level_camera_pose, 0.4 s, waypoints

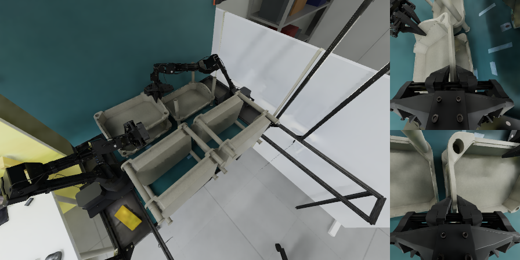R -245 673 682, -16 95 -26, -72 -30 -63, 7. L -299 704 476, 24 61 76, 44 62 -64, 16. Camera 867, 0 83 56, 100 0 0
R439668420484595474428470437007 L425676369524561576544562436016

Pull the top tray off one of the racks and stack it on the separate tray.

R438674420486595471428470438000 L425681369526562574546559434000
